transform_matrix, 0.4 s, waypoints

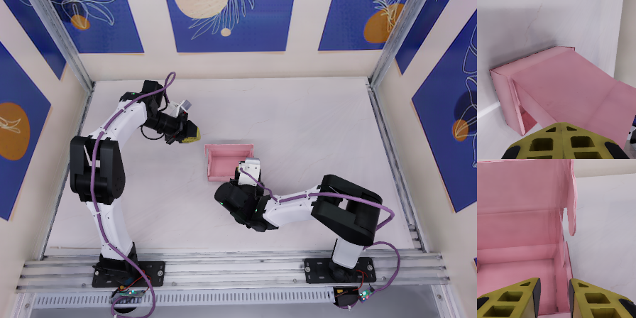R 291 -45 101, 95 -8 -30, -10 -99 -3, 23. L 387 112 141, 0 -78 -63, -7 -63 78, 0. Camera -179 -11 955, 51 -1 -86, -2 -100 0
right matrix: 0.294 -0.095 0.951 0.291 -0.061 -0.995 -0.081 -0.045 0.954 -0.034 -0.298 0.101; gripper: 0.023
left matrix: 0.998 -0.070 0.000 0.387 -0.044 -0.626 -0.778 0.112 0.054 0.776 -0.628 0.141; gripper: 0.000

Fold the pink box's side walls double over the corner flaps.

right matrix: 0.227 -0.083 0.970 0.300 -0.056 -0.996 -0.072 -0.050 0.972 -0.038 -0.231 0.093; gripper: 0.024
left matrix: 0.998 -0.057 -0.005 0.385 -0.039 -0.628 -0.778 0.112 0.041 0.776 -0.629 0.137
